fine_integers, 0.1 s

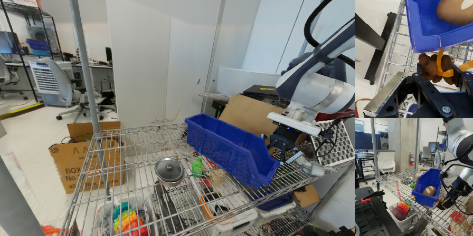R 580 -67 35, -15 41 -90, 93 37 1, 42. Camera 288 406 372, 87 -26 -41, -24 -97 9
58000,-6718,3456,-15320,-22794,-3704,4199

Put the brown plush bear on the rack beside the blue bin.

58850,-4591,2165,-14711,-22946,-3509,4056
